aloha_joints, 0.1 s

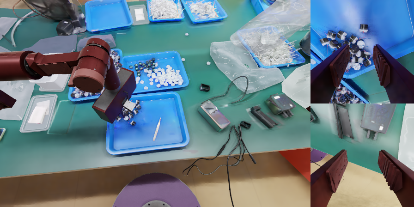R joints 56 21 -39 -98 102 87 -6, 437 -562 155, 0 -1 -100, 50 -87 1, 43. L joints -13 74 -4 -107 -86 94 25, 446 124 96, 1 0 -100, -90 43 -1, 31. Base. Head 0 60. Camera 185 0 610, 50 1 -87, 0 -100 -1
[-0.223, 1.288, -0.077, -1.873, -1.506, 1.645, 0.432, 0.34, 0.984, 0.370, -0.673, -1.709, 1.788, 1.518, -0.098, 0.47, 0.000, 0.000, 0.000, 0.001, 1.048]

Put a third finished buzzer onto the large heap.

[-0.206, 1.300, -0.060, -1.881, -1.487, 1.630, 0.431, 0.34, 0.984, 0.370, -0.673, -1.709, 1.788, 1.518, -0.098, 0.46, 0.000, 0.000, 0.000, 0.001, 1.045]
